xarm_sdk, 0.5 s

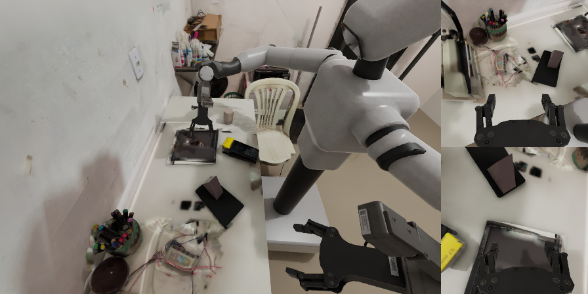R 515 -44 144, 3 67 -74, 93 24 26, 72. L 255 442 353, 76 -27 -60, -36 -93 -3, 72. Camera 390 522 721, 4 -65 -76, -100 -7 0
right.set_servo_cartesian([514.8, -43.7, 144.3, 160.5, -38.3, 117.0])
right.set_gripper_position(850)
left.set_servo_cartesian([254.7, 442.4, 352.6, -177.2, -53.3, -23.3])
left.set_gripper_position(850)

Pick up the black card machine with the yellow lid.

right.set_servo_cartesian([437.8, -41.5, 116.7, 168.5, -13.5, 150.4])
